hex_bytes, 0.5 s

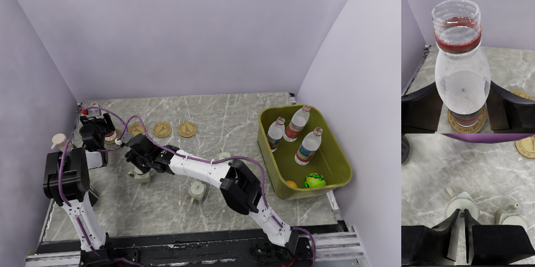R -243 836 432, -66 66 36, 47 -1 88, 7. L -437 827 656, -20 5 98, 98 1 20, 59. Camera 955, 0 82 57, 100 0 0

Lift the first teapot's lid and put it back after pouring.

8047F08037FB8067FEFDA82780C8028028278015CD
